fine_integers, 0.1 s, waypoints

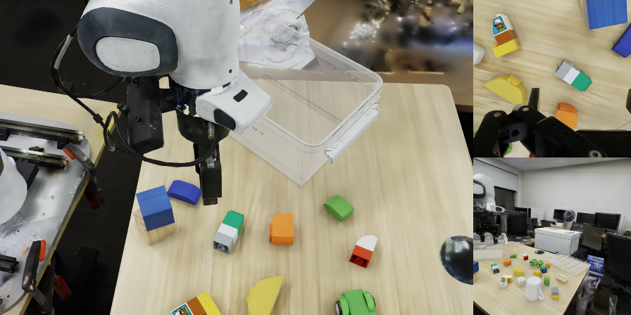R 422 6 192, -1 -10 -100, -34 94 -9, 88. Camera 550 -412 817, -11 60 -79, 98 19 0
42198,628,19181,5365,-30619,1442,8800

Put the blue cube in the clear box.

33393,1345,16005,7780,-30413,137,8800
